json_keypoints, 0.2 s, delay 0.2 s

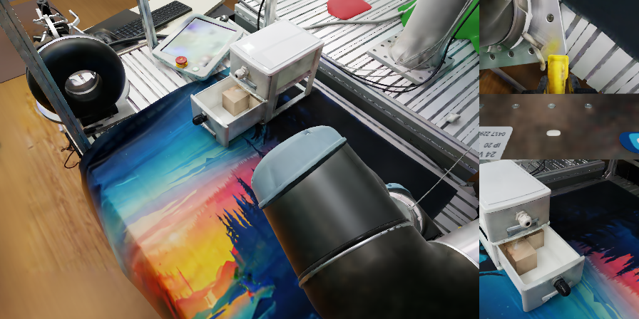R 6 -160 113, -12 18 -98, 55 -81 -22, 22. Camera 150 409 713, 43 -39 -81, -64 -77 3
{"arm": {"points": [20.7, -182.2, 229.6, -5.7, -143.3, 117.2, 17.4, -177.5, 107.9]}}

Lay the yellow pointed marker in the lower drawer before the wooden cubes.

{"arm": {"points": [106.5, -223.4, 281.6, 84.9, -194.7, 166.5, 98.3, -212.7, 161.8]}}
